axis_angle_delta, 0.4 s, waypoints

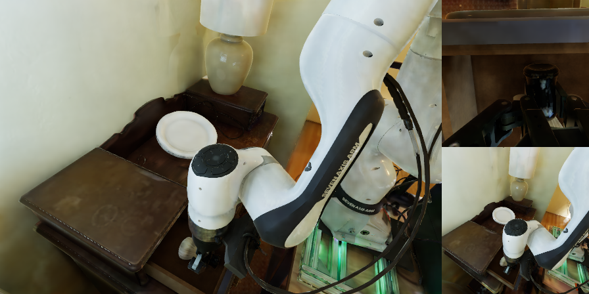R 311 337 41, -1 -1 -100, 0 100 -1, 25. Camera 225 557 604, 28 -71 -64, -89 -44 9

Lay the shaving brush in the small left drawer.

position: 0.2 0.1 -0.8; rotation: 0.40 -0.83 0.38 1.1; gripper: 5.8
